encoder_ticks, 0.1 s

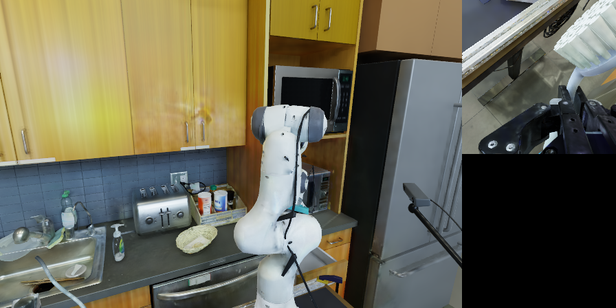R joints -18 0 -27 -145 8 109 -8, 220 -179 280, -32 51 -80, 72 68 15, 10. Camera -545 410 899, 88 -42 -23, -43 -90 0
1841,2048,1736,400,2140,3283,1963,10

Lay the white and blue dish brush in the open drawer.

1830,2069,1726,421,2097,3324,1908,0
